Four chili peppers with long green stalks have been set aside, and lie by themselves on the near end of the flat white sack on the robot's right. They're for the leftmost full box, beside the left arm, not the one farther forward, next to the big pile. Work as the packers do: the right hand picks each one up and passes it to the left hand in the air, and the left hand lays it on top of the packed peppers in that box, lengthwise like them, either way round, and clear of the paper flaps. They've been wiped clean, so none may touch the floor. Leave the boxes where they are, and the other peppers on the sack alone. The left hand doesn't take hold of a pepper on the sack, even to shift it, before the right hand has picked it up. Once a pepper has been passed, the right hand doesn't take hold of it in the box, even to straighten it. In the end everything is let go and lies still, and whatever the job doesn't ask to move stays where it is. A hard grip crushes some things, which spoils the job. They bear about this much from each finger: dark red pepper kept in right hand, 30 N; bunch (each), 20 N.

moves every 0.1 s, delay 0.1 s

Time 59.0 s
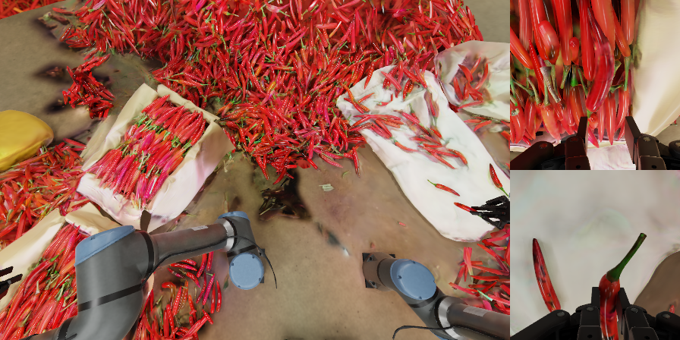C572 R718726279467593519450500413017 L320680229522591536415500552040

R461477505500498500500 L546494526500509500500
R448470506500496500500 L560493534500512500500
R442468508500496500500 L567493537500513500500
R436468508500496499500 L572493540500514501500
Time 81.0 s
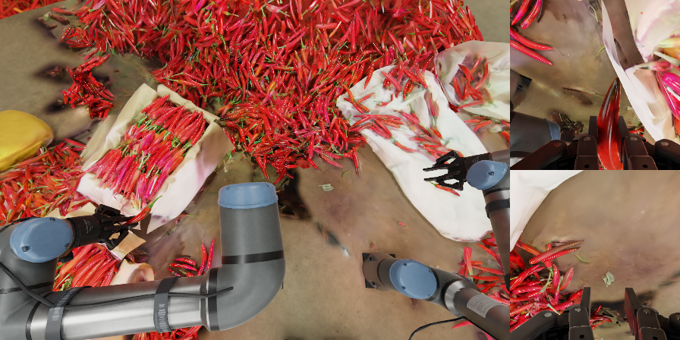C572 R657694307450586508483500401032 L401675263540589524448500586018

R568519499500508501500 L439503451501488499500
R568522499500507501500 L440503449501489499500
R566525499501507502500 L441504448501488500500
R566528498500507502500 L442505448500489500500
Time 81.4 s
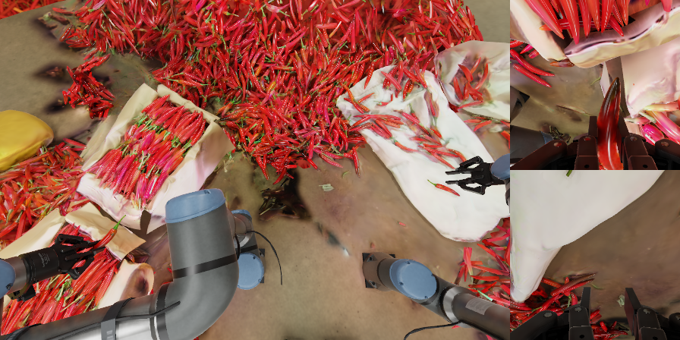C572 R683702306450585514474500403032 L379676245537588530436500577018

R562533498500508502500 L442507448500488500500
R561537499500507501500 L442509448501489499500
R554546499501506501500 L442512449501490499500
R550551499501504501500 L442515449501491500500
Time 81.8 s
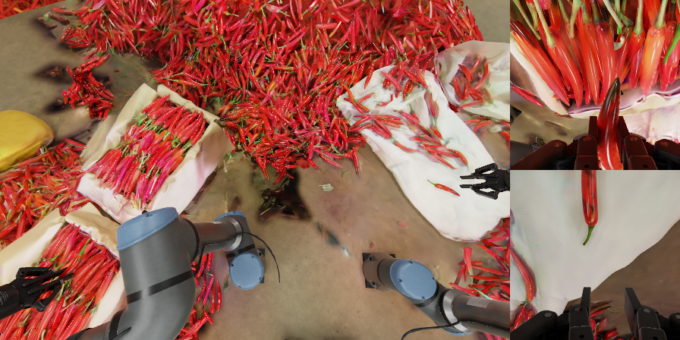C572 R706714305450584519465500406032 L357679226533588536426500567018

R535552499 L450519456500494500500
R526548500 L458522463500497500500
R514537500 L473521476
R509528499 L481518482
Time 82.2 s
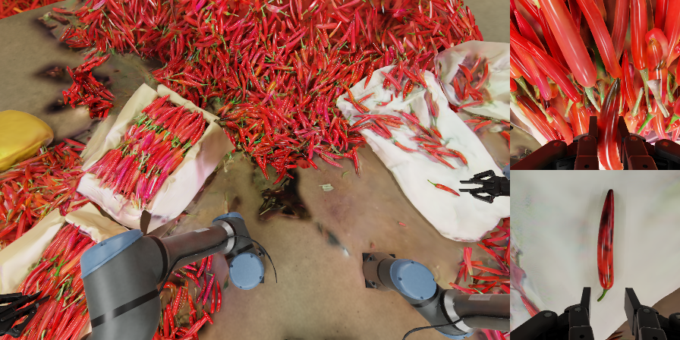C572 R719734305450584521462500407032 L338687210530587538422500562018

R503514499 L491510492
R500506499 L495504496
hold
hold
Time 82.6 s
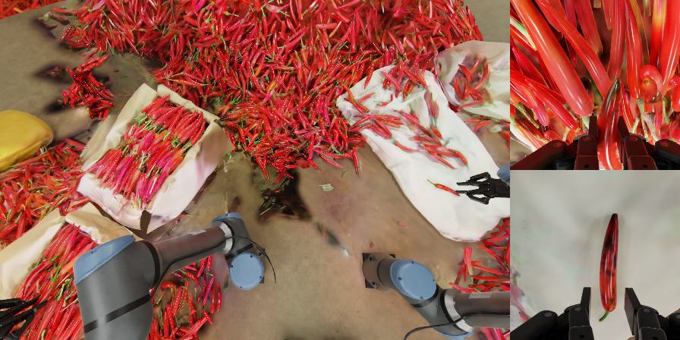C572 R720737305449584521462500407032 L336690208530587538422500562018

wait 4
R500506500 L500505500
R500512499 L500510500
R499518499 L501515501
R499520499 L501515501
R500518499 L501513501
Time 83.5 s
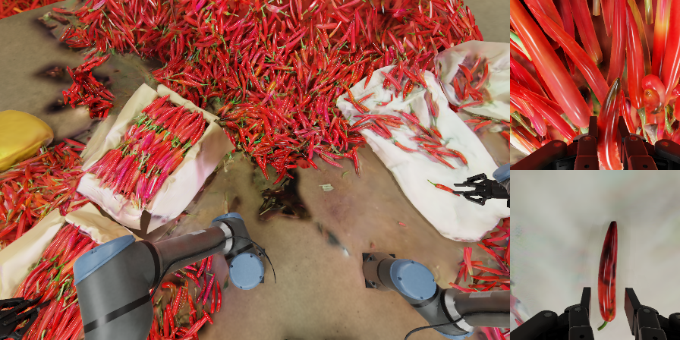C572 R720741304450584521462500407032 L336694208530587538422500562018

R500515500 L501510500
R500510500 L501506501
R500508500 L501504501
R500505499 L500502501
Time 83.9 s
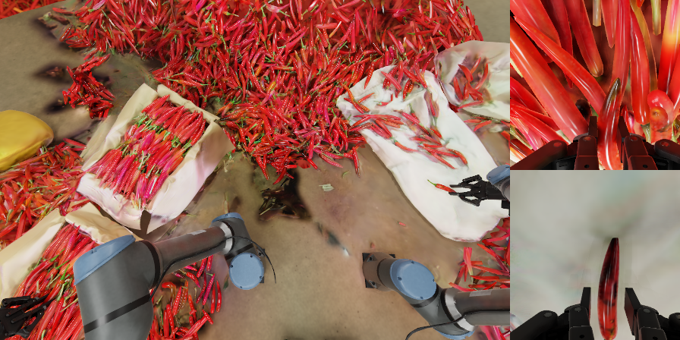C572 R720746305450584521462500407032 L336698208530587538422500562018

R500504499
R500503500
R500502500
hold
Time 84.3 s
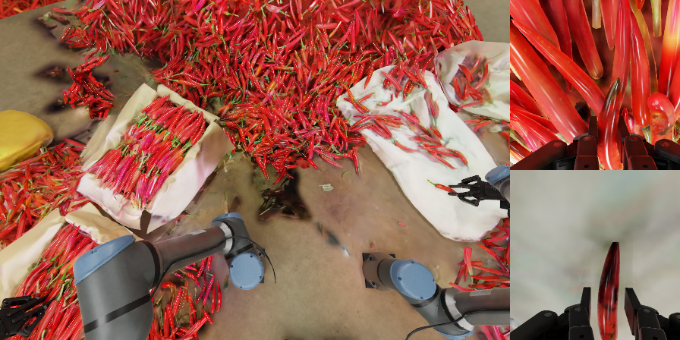C572 R720747305450584521462500407032 L336698208530587538422500562018

hold
hold
R500501500500500500484 L501499500500500500514
R500500500500500500484 L501499500500500500514
R500500500500500500484 L500500500500500500514
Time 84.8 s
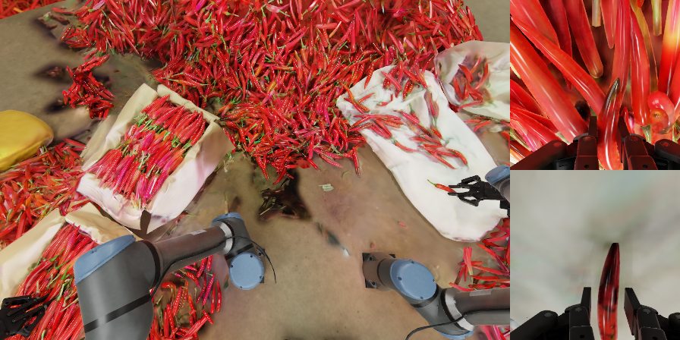C572 R720747304450584521462500407018 L336698208530587538422500562028

L500500500
L500496500
L500492500
R499495500 L500483500
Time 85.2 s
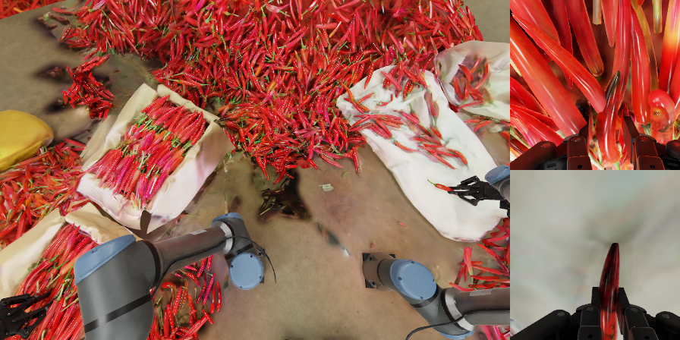C572 R720747304449584521462500407016 L336697208530587538422500562031

R498491500 L500477500
R497482500 L502470503
R496476501 L504468505
R495469501 L506471508
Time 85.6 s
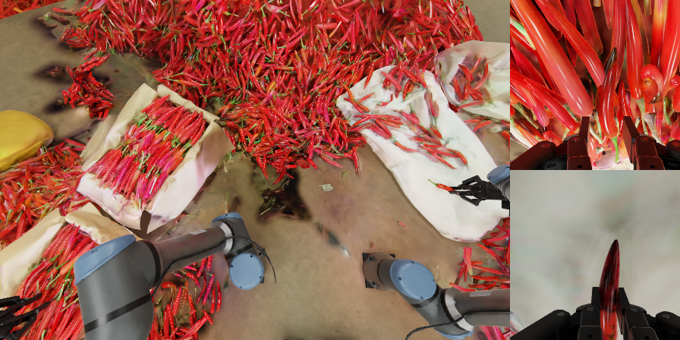C572 R719744304449584520463500407016 L337689209530587538422500562031

R494466502 L506475509
R495467501 L505482508
R496471502 L504487506
R497479501 L502494503
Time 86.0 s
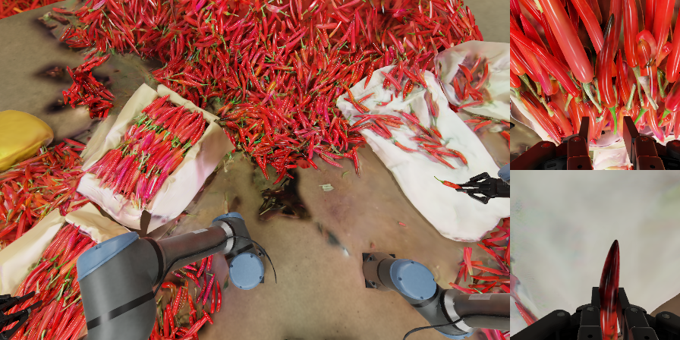C572 R717732304449584520463500407016 L339681211530587538422500562031

R497484502 L501497501
R499492501
R500496501
hold
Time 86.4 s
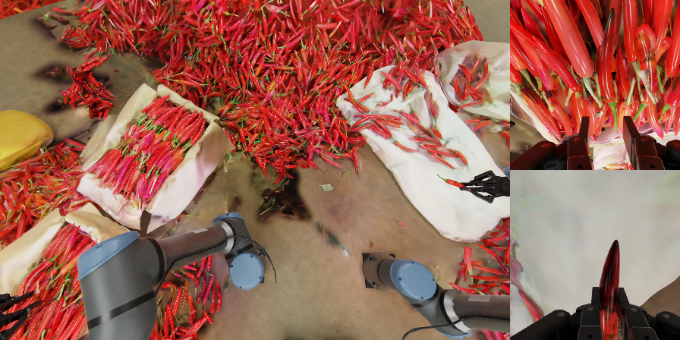C572 R716728304449584520463500407016 L339680212530587538422500562031

hold
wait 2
R493494501 L507499507500501500517
R485489501 L515499513500502500517
R469481500499499499500 L529498526500505500516
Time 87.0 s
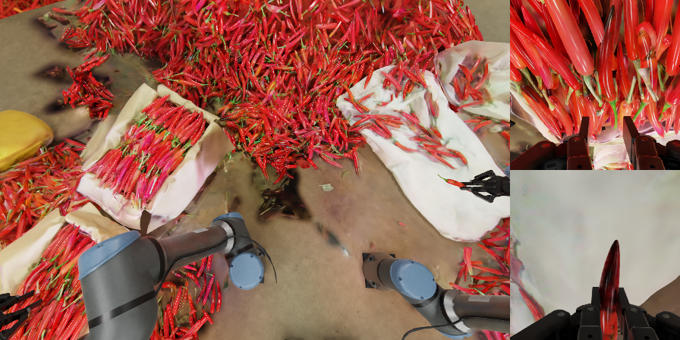C572 R715726305450584521462500407016 L341679213531587538422500562037

R461477499499498499500 L538498533500508501506
R449470499499497498500 L550497544499511501500
R443468500499497498500 L555497548499512501500
R437468500499497498500 L559496551499513500500
